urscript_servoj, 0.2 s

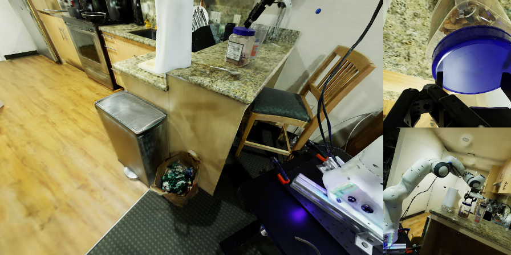R joints -36 26 31 -80 13 116 -66, 738 -48 185, 28 39 -88, -80 60 1, 74. Camera 22 617 310, 65 -36 -67, -43 -90 7
servoj([-0.6222, 0.4624, 0.5475, -1.4004, 0.2210, 2.0272, -1.1545])
rq_move(40)

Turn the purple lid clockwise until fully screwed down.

servoj([-0.6315, 0.4762, 0.5680, -1.3489, 0.2344, 1.9764, -1.2038])
rq_move(41)
